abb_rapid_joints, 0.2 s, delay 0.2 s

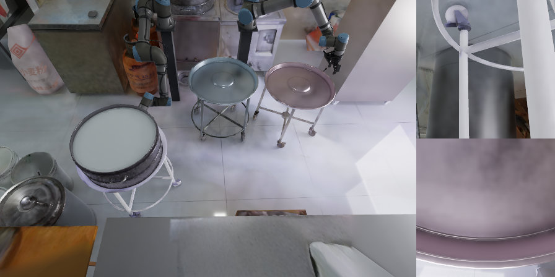R joints 161 -154 -75 -33 93 154, -365 -1049 -79, 1 -14 -99, 99 12 0, 87. L joints 90 -205 -41 33 64 196, -797 603 -319, -74 42 -52, -50 -87 0, 88. Camera -1945 28 1188, 57 -2 -82, -1 -100 1
T_ROB_R: MoveAbsJ [161.0,-153.6,-74.7,-32.7,93.2,154.4], vmax, fine, tool0;
T_ROB_R: g_MoveTo 87.3;
T_ROB_L: MoveAbsJ [89.5,-205.1,-41.1,32.6,64.1,195.5], vmax, fine, tool0;
T_ROB_L: g_MoveTo 87.6;

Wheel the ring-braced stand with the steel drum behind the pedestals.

T_ROB_R: g_MoveTo 87.5;
T_ROB_L: MoveAbsJ [95.0,-209.6,-30.6,18.0,45.8,211.7], vmax, fine, tool0;
